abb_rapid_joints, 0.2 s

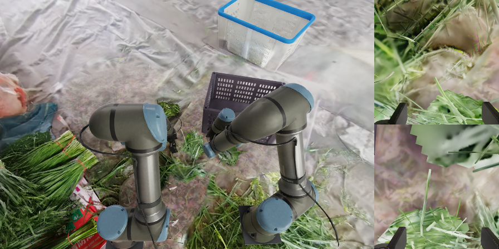R joints -60 -124 -127 -12 102 120, 475 -120 101, 0 22 -98, -100 -1 -1, 88. L joints -93 -122 -124 -23 75 -94, 472 77 98, 0 -22 -97, 100 1 0, 88. Camera -144 24 1237, 56 -1 -83, -4 -100 -1
T_ROB_R: MoveAbsJ [-60.2,-123.5,-126.6,-11.9,102.0,120.2], vmax, fine, tool0;
T_ROB_R: g_MoveTo 87.6;
T_ROB_L: MoveAbsJ [-93.2,-122.3,-124.3,-23.5,75.5,-94.0], vmax, fine, tool0;
T_ROB_L: g_MoveTo 87.6;

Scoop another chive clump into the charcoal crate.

T_ROB_R: MoveAbsJ [-60.9,-124.3,-125.4,-12.6,102.2,118.5], vmax, fine, tool0;
T_ROB_R: g_MoveTo 55.2;
T_ROB_L: MoveAbsJ [-93.7,-123.1,-123.3,-23.3,75.5,-95.1], vmax, fine, tool0;
T_ROB_L: g_MoveTo 55.2;
